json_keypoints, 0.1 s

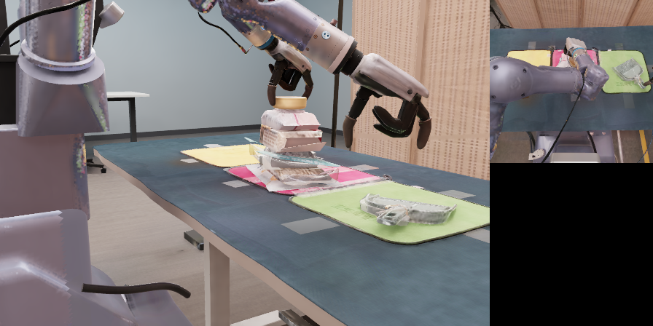R 420 -370 138, 33 48 -81, 83 -56 0, 97, tips -44 66 134, -52 153 134, -60 81 103, -62 71 73, -74 69 56. L 487 -5 180, 0 -8 -100, 100 10 0, 77, tips 4 70 138, 16 137 151, 30 78 108, 41 74 87, 54 72 71. Camera -102 -858 246, 48 85 -20, 87 -49 0
{"right": {"points": [380.4, -427.8, 234.7, 371.6, -336.8, 137.4, 468.5, -402.6, 137.6], "thumb": [-43.5, 65.9, 133.6], "index": [-52.2, 153.1, 133.9], "middle": [-59.6, 80.5, 103.1], "ring": [-62.3, 70.7, 73.2], "little": [-74.3, 68.9, 55.7]}, "left": {"points": [486.4, 4.5, 299.2, 535.2, -0.6, 179.5, 438.7, -9.9, 179.8], "thumb": [3.5, 70.3, 138.3], "index": [15.8, 136.9, 150.8], "middle": [29.7, 78.3, 108.1], "ring": [41.5, 73.5, 87.2], "little": [54.4, 71.7, 70.7]}}

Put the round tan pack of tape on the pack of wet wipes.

{"right": {"points": [380.4, -427.7, 234.8, 369.2, -335.0, 137.5, 470.9, -404.2, 137.7], "thumb": [-43.5, 66.6, 133.4], "index": [-52.3, 152.4, 134.1], "middle": [-59.5, 80.5, 103.1]}, "left": {"points": [486.5, 4.5, 297.3, 515.6, -2.5, 177.6, 458.4, -8.1, 177.9], "thumb": [3.5, 70.1, 138.4], "index": [15.9, 136.6, 150.8], "ring": [41.4, 73.5, 87.2]}}
